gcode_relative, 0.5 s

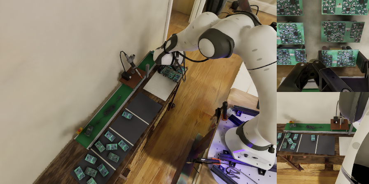R 573 -318 27, 18 0 -98, 4 100 0, 61. Camera 311 430 993, 27 -43 -86, -85 -53 0

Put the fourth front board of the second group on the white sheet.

G91 G1 X-0.5 Y-0.5 Z0.5 A0.0 B0.0 C0.0 S26.8
